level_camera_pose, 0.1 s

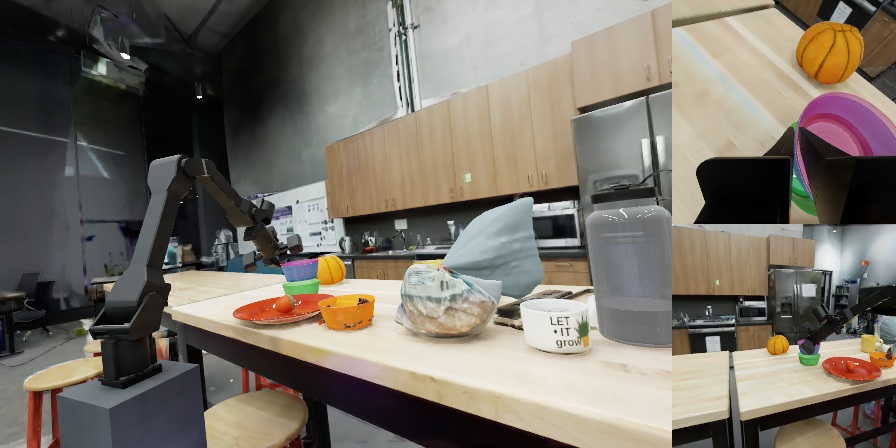R -181 85 1047, 23 65 73, 96 -27 -6, 3. Camera 191, 0 -3 100, 99 11 0
R455521512523565573596473494003

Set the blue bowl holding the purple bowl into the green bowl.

R455532512523565572596475492000
